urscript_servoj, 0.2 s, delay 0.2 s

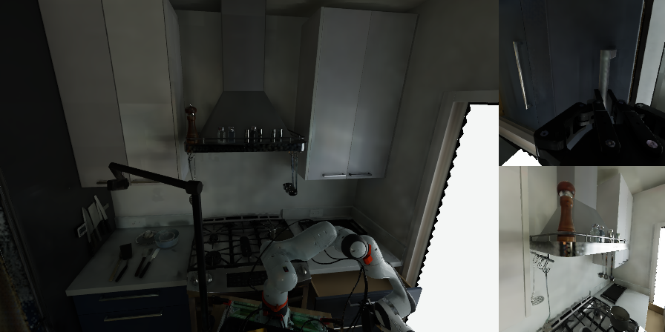R joints -63 61 -18 -101 85 101 -70, 288 -479 -76, 83 30 -47, 45 15 88, 13. Camera -803 -41 1051, 94 20 -29, 21 -98 1
servoj([-1.1078, 1.0670, -0.3080, -1.7543, 1.4819, 1.7570, -1.2282])
rq_move(217)

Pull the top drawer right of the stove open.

servoj([-1.1476, 1.0922, -0.3302, -1.7129, 1.4532, 1.7216, -1.2332])
rq_move(255)
